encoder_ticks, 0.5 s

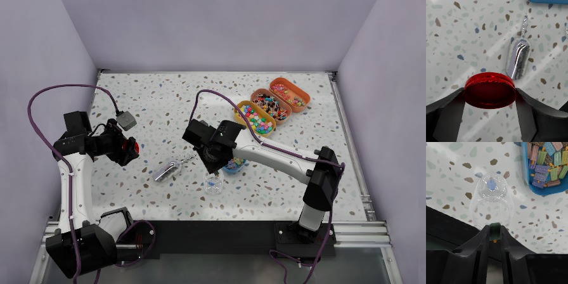R joints 62 101 93 -65 11 28, 181 9 166, 28 15 -95, 53 -85 2, 13. L joints 17 59 55 -57 41 49, 239 284 195, 54 -51 -67, -68 -73 1, 64. Camera -170 11 974, 48 0 -88, 0 -100 0
2754,3202,3106,1304,2168,2371,13,2245,2722,2678,1396,2509,2611,64

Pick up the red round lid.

2755,3200,3119,1308,2172,2377,0,2249,2719,2676,1397,2534,2616,23
